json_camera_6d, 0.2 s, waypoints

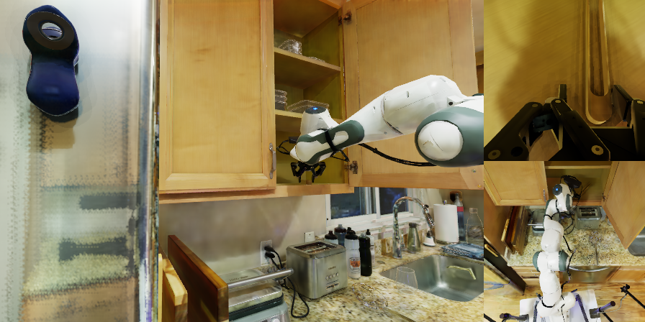R 278 82 1036, 9 75 65, 99 -2 -10, 49. Camera 545, -1 -100 7
{"arm": {"position": [0.278, 0.082, 1.036], "rotation": [0.062, -0.659, 0.750, 0.994, -0.023, -0.103], "gripper": 0.049}}

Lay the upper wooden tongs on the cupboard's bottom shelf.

{"arm": {"position": [0.276, 0.068, 1.019], "rotation": [0.062, -0.659, 0.750, 0.994, -0.027, -0.106], "gripper": 0.049}}
